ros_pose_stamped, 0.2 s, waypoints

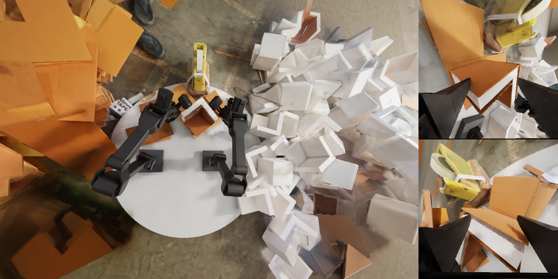R 313 -180 195, 57 28 -77, -42 -70 -57, 86. L 299 0 197, 43 -56 -70, 36 -61 71, 86. Camera 71 -11 867, 9 -19 -98, 1 -98 19
right_pose: {position: {x: 0.3133, y: -0.1802, z: 0.1948}, orientation: {x: -0.890, y: 0.303, z: -0.241, w: 0.239}}
right_gripper: {position: 0.0856}
left_pose: {position: {x: 0.2990, y: -0.0002, z: 0.1973}, orientation: {x: 0.886, y: 0.260, z: 0.139, w: 0.359}}
left_gripper: {position: 0.0860}

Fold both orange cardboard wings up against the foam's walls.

right_pose: {position: {x: 0.3073, y: -0.1782, z: 0.1988}, orientation: {x: -0.891, y: 0.303, z: -0.239, w: 0.237}}
right_gripper: {position: 0.0860}
left_pose: {position: {x: 0.2930, y: -0.0022, z: 0.1993}, orientation: {x: 0.886, y: 0.259, z: 0.136, w: 0.359}}
left_gripper: {position: 0.0857}
